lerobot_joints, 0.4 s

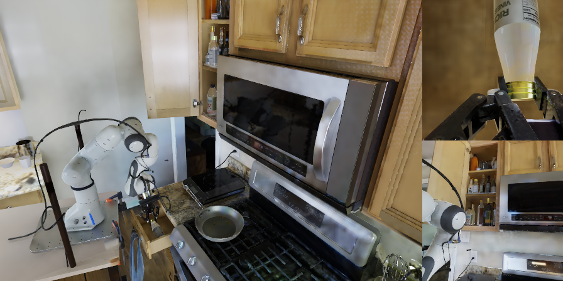R joints -15 48 24 -141 -108 137 8, 335 43 -111, 15 -40 -90, -97 -23 -6, 34. Camera 237 -1375 1078, 30 86 -41, 94 -33 0
{"j1.pos": -15.1, "j2.pos": 47.6, "j3.pos": 24.5, "j4.pos": -140.9, "j5.pos": -108.3, "j6.pos": 136.7, "j7.pos": 7.6, "grip.pos": 38}

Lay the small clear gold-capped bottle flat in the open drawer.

{"j1.pos": -14.9, "j2.pos": 52.2, "j3.pos": 23.5, "j4.pos": -138.3, "j5.pos": -109.6, "j6.pos": 137.2, "j7.pos": 8.3, "grip.pos": 0}
